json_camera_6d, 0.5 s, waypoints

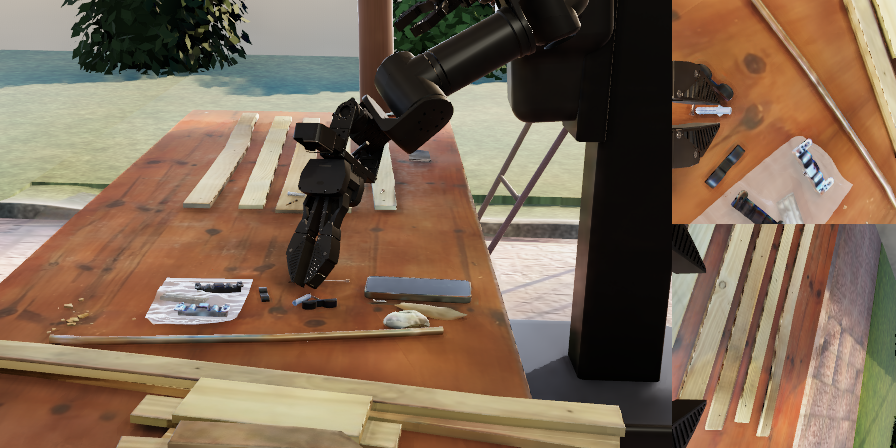R 161 -481 2537, -78 63 -6, -30 -29 91, 108. L -43 76 1437, -25 93 -25, -81 -6 58, 18. Camera 516, 1 -96 -29
{"right": {"position": [0.161, -0.481, 2.537], "rotation": [-0.555, -0.722, -0.414, -0.301, -0.290, 0.909], "gripper": 0.108}, "left": {"position": [-0.043, 0.076, 1.437], "rotation": [-0.526, -0.354, -0.773, -0.812, -0.062, 0.581], "gripper": 0.018}}

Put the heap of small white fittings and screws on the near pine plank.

{"right": {"position": [0.161, -0.481, 2.537], "rotation": [-0.555, -0.722, -0.414, -0.301, -0.290, 0.909], "gripper": 0.108}, "left": {"position": [-0.047, 0.090, 1.427], "rotation": [-0.521, -0.356, -0.776, -0.817, -0.056, 0.574], "gripper": 0.018}}
